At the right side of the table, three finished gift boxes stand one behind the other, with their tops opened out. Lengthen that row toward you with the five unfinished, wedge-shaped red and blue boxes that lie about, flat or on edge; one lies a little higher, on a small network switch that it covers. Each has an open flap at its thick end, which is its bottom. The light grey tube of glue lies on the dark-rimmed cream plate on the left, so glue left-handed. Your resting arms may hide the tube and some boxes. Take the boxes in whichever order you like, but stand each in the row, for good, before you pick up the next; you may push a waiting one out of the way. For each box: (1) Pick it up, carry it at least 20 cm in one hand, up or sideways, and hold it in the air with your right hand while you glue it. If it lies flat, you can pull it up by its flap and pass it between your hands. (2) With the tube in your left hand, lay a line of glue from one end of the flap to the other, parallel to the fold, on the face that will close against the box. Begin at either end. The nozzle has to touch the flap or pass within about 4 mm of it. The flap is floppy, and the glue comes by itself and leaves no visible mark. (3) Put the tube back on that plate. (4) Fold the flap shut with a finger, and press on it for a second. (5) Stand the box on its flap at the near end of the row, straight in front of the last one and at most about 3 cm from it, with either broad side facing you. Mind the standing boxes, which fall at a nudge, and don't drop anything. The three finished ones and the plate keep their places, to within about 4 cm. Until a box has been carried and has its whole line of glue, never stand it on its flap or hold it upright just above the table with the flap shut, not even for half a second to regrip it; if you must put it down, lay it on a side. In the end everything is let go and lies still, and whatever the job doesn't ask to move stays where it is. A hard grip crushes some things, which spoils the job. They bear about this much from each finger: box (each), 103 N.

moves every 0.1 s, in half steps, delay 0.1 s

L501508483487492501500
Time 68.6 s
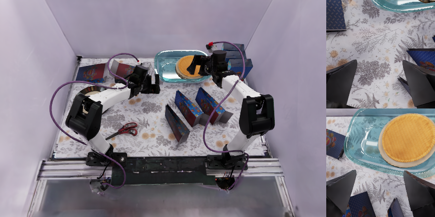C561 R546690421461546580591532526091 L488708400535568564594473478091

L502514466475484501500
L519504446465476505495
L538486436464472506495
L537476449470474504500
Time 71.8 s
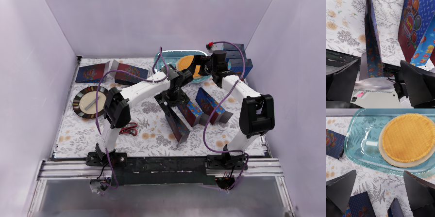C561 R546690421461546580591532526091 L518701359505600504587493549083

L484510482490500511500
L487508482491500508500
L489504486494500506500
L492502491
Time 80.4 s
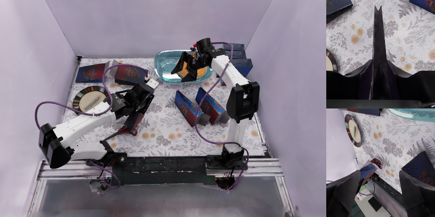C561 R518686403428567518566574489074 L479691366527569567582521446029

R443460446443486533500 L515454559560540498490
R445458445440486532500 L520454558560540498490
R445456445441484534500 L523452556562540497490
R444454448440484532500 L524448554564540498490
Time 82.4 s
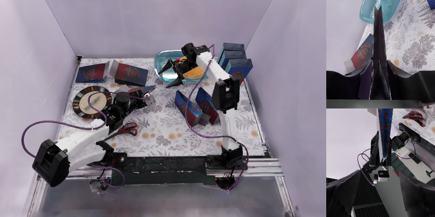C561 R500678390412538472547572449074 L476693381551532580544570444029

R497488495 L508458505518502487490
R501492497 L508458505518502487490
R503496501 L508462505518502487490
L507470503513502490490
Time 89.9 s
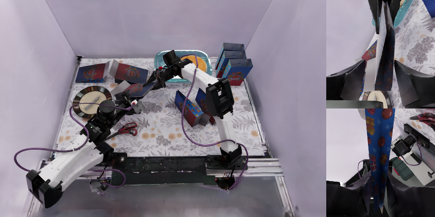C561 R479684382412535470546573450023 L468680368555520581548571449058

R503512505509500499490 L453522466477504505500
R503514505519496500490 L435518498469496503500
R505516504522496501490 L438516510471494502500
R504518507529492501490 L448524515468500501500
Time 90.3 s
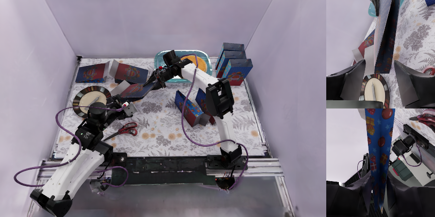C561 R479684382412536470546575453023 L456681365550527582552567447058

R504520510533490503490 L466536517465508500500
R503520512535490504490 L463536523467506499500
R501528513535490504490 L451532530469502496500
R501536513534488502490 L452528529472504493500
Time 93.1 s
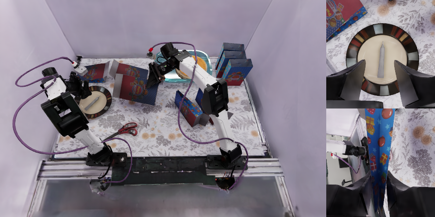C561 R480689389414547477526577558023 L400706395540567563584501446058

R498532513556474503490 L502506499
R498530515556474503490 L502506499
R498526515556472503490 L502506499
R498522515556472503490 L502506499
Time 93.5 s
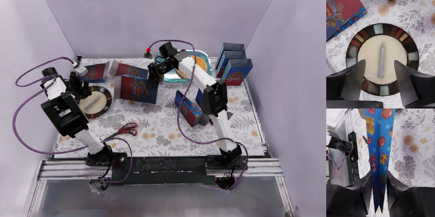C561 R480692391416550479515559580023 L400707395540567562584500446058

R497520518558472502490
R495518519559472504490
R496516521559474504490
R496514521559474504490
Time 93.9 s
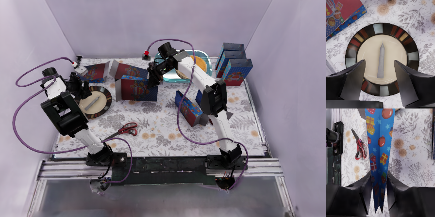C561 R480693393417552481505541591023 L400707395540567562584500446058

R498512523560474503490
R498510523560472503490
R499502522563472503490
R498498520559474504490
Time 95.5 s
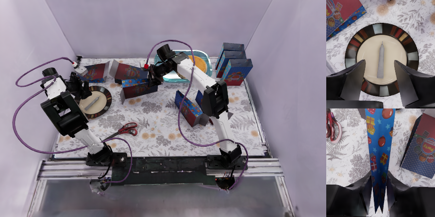C561 R480696399420558489479489597023 L400707395541567562584500445058

R500504500
R500510500
R500510500
R500506500
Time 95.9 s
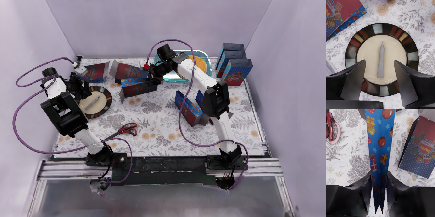C561 R480696399420559490479487597023 L400707395541567562584500445058

R500506500
R502506499
R502506499
R500506500
R500504500
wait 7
L498516501501502502494
L498530504505506504494
L499552503505508504490
L500572500504510502494
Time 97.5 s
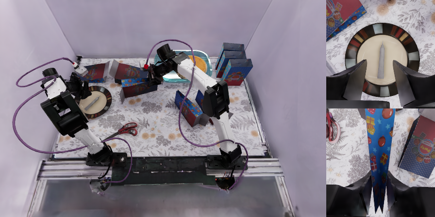C561 R480696399420559490479488597023 L400708395541567562583500444052

L498578501504510502490
L496576505505510504494
L496574505506510506492
L498572504506508506500
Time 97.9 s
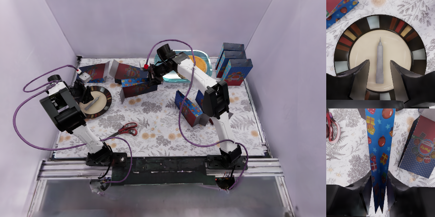C561 R480696399420559490479488597023 L401722394544568559580499441042

L501568502504506502500
L502560499
L499538503
L499520503
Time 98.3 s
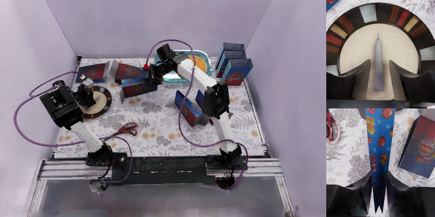C561 R480696399420559490479488597023 L401731393546568557579498439039

L498506504
L499504503
L500504500
L502504499
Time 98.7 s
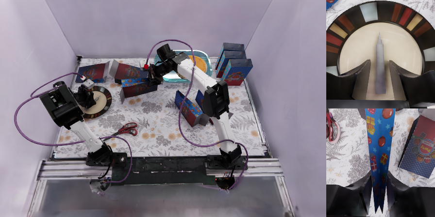C561 R480696399420559490479488597023 L401731394545568558579500439039

L503504498500500500462
L502502499499500498462
L500502500499500498474
L500500500500500500484
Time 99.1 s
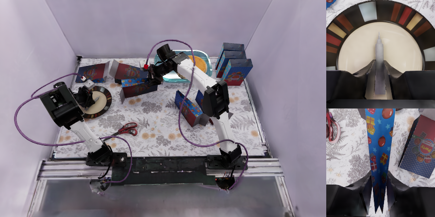C561 R480696399420559490479488597023 L401732394545567558579500438017

L500500500500500500484
L500500500500500500484
L506484491495500496490
L512466485491500494490
L517430485495506496490
L518392487501510497490
L539366479511522503490
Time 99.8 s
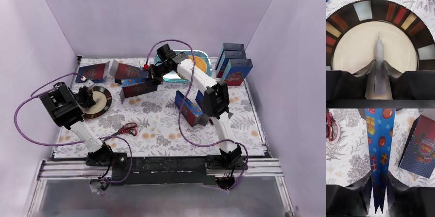C561 R480696399420559490479488597023 L403729391548568555578495438017

L562356464518532503490
L590368444518542498490
L604380433516548495490
L608384436514550496490
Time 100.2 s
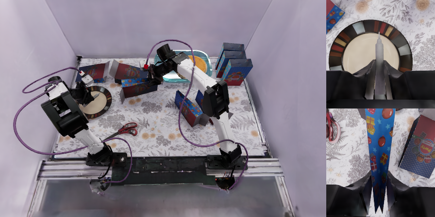C561 R480696399420559490479488597023 L410710386555564554568504427017

L609382437515550498490
L605386445514544501490
L600390452514538501490
L578420463509528499490
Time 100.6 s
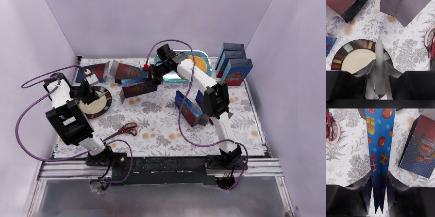C561 R480696399420559490479488597023 L422698380564561547553510416017

L560446475503518498490
L541468482501512497490
L533476489502508499490
L531472490503508501490
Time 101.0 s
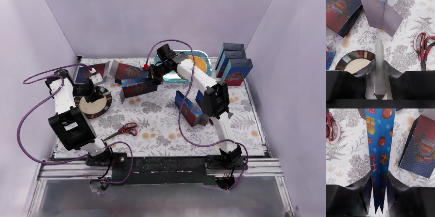C561 R480696399420559490479488597023 L429692377568560542545512411017

L530472491503506501490
L524476493
L517478494
L513480494
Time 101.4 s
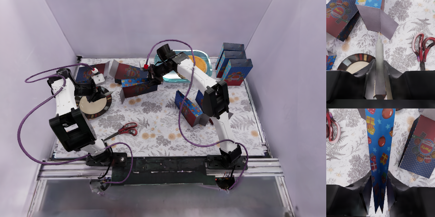C561 R480696399420559490479488597023 L431690377569560541542513410017

L513482494
L513482494
L513482494
L510482494
L507484496
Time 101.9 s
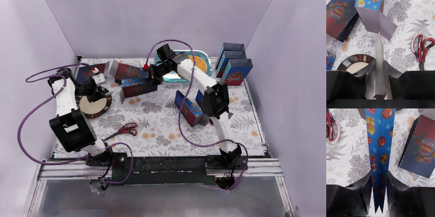C561 R480696399420559490479488597023 L432689377569560541542513410017

L503490498
hold
hold
hold
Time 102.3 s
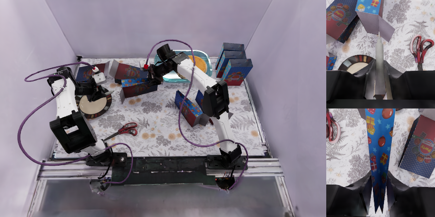C561 R480696399420559490479488597023 L433688376569560541542513410017

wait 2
L506500499502502499490
L511500495502504499490
L516500495503506501490
L519500493503508501490
L516500492503506501490
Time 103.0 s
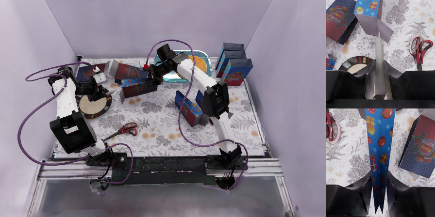C561 R480696399420559490479488597023 L434687376570560540540514410017

L515502493500506500490
L512506493
L512506493
L507506493
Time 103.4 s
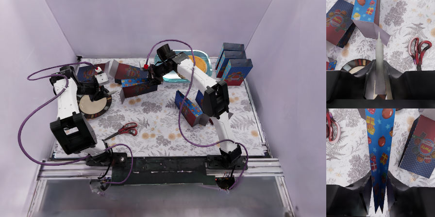C561 R480696399420559490479488597023 L436687376570559539538515409017

L506508494500502500490
L504520495493502497490
L505532497488502496490
L503544498484502493490
L504554500479502492490
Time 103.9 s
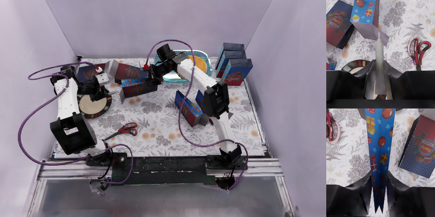C561 R480696399420559490479488597023 L437687376571560538537514408017

L502560499475502490490
L503560498475502490490
L502560496475502490490
L501558494476502491490
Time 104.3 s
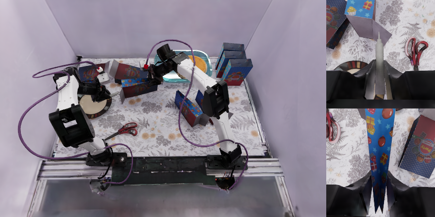C561 R480696399420559490479488597023 L437694377574560531537502407017

L503558493476502491490
L503558493475502490490
L502558492475500490490
L502558492476500491490
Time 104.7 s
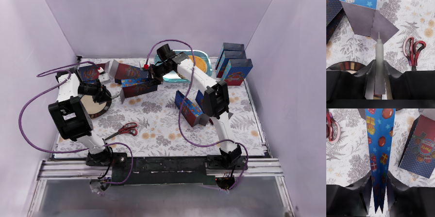C561 R480696399420559490479488597023 L437700378576560525537491407017

L502556492476500491490
L503556493478502490490
L503558493476502491490
L501556494478502490490
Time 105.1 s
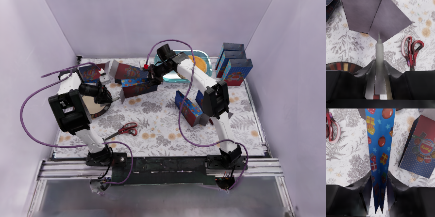C561 R480696399420559490479488597023 L437707378579559518536480409017

L501540494484500493490
L500534496488500496490
L501530497489500497490
L499532498488500496490
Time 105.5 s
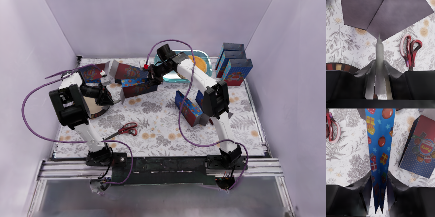C561 R480696399420559490479488597023 L437711378581558515535473410017

L499530498489500497490
L500528500491502496490
L498524501493502497490
L498528501492502498490
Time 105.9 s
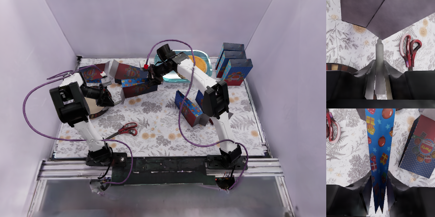C561 R480696399420559490479488597023 L437714378582557512535469412017

L498528501491500496490
L498520501494500499490
L498514501
L498510501
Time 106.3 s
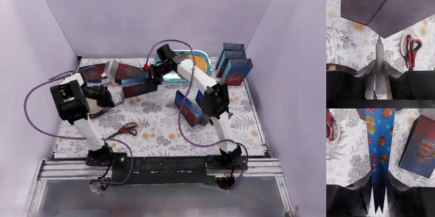C561 R480696399420559490479488597023 L437716378582556510534465413017

L498508501
L499508498
L499508498
L499508498
L499508498
L499506498
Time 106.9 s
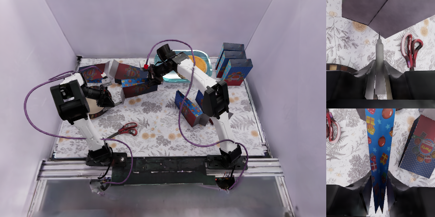C561 R480696399420559490479488597023 L437717378582556510534466413017

L501504497
L501502497
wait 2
L478502495
L457504491498502501490
L430502501501494506490
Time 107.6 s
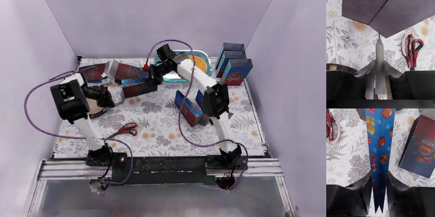C561 R480696399420559490479488597023 L436717378582556510534465413017

L409498509506486513490
L410494511508484516490
L414490520511478521490
L414488532516472526490
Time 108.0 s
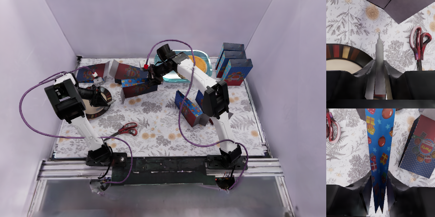C561 R480696399420559490479488597023 L424718381579558520543469415017

L433490529515476524490
R485498507499508503490 L425488539520470528490
R471494513499516503490 L419488543521466530490
R471494513500516504490 L429492534516470526490
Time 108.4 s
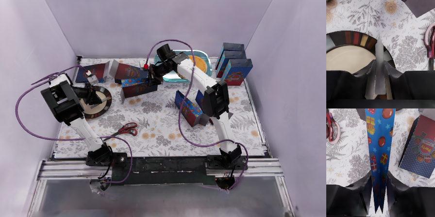C561 R479696399419558491481488597023 L416717387571562534556480419017

R457500506499520503490 L422498534517466527490
R449504501498522501490 L418502539518462529490
R451510497497522499490 L420512535521460530490
R456514494499520498490 L422516537522462529490
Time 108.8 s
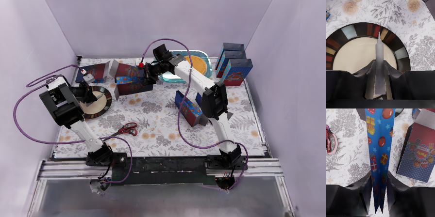C561 R471694398417556495487488598023 L407719391559565548569490428017

R475518501498516497490 L440538525516472523490
R492518510500514496490 L457556517510480517490
R502514515501512497490 L468558508506488513490
R505514516501510497490 L473556502501490509490
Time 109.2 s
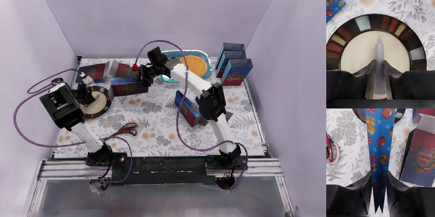C561 R467694396417555497490490599023 L404725393551566555575497434017

R507514515501508497490 L473540502501492509490
R507516512502508496490 L475524501501494509490
R506516510501506497490 L477510500502494508490
R504512507 L478508499501494506490
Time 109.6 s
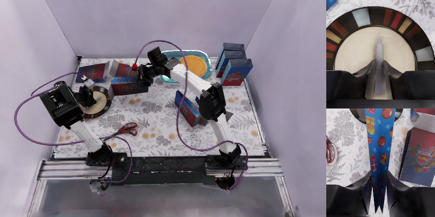C561 R468695397417556499492490599023 L404730393550566556576497435017

R503498505 L480508498500494507490
R499492503 L482508497499494506490
R499494498 L483508496499494506520
R501494497 L489506497499496503520
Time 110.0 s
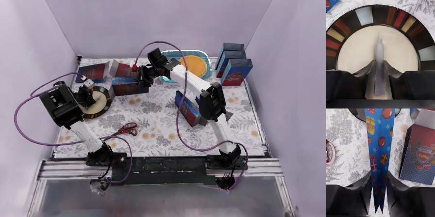C561 R468697398418557501494489599023 L402731393548567557577499436017

R501494497 L493504497499498503519
R502496499
R501496497
R501496497
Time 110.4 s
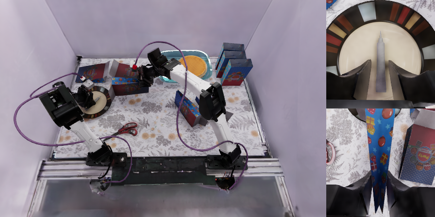C561 R468697398418557501494489599023 L401731393546567558578500437036

R501496497
R499494498 L507482493496500498500
R499492498 L513466487494500494500
R499494498 L516436488497500495510
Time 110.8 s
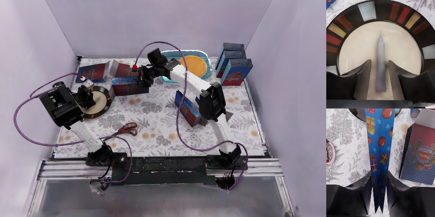C561 R468697397418557501494490599023 L401731393547568557578499437036

R500494500 L515406493501500497510
R500494500 L509396504506500501508
R499494498 L520390502511502503517
R499494498 L540398492510504501516
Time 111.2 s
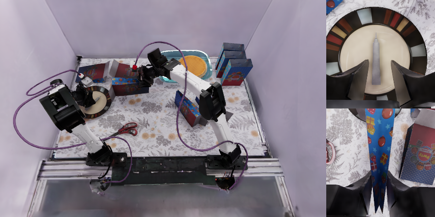C561 R468697397418557501494490599023 L402721391546567558579499438050

R500494500 L554404481508504498512
R500494500 L564404477511506495516
R500494500 L570410473511506495515
R499494498 L571418470512508493511
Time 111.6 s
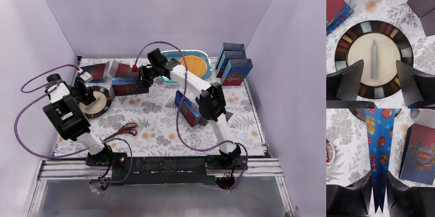C561 R468697397418557501494490599023 L406709389544566561579504438071

R499494498 L575418470511508491515
R499494498 L574416471513508490514
R500494500 L572420472511508491511
R500494500 L567426475511508491500
